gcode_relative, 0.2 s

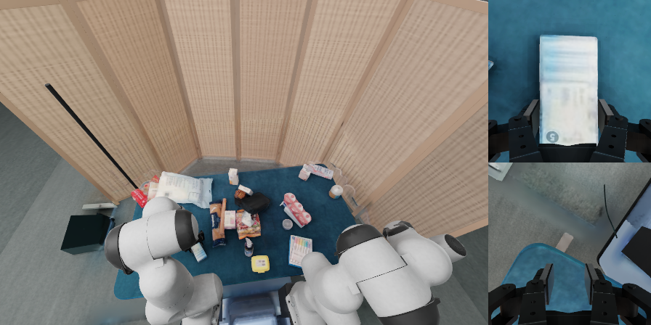R 92 -627 181, 0 7 -100, -58 81 6, 30. L 261 305 23, -23 -14 -96, -54 84 1, 51. Camera -69 52 1166, 63 -3 -77, -4 -100 0

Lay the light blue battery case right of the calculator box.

T1 G91 G1 X0.0 Y0.0 Z0.0 A0.0 B0.0 C0.0 S30.5
T2 G91 G1 X0.1 Y0.1 Z3.4 A0.0 B0.0 C0.0 S10.9
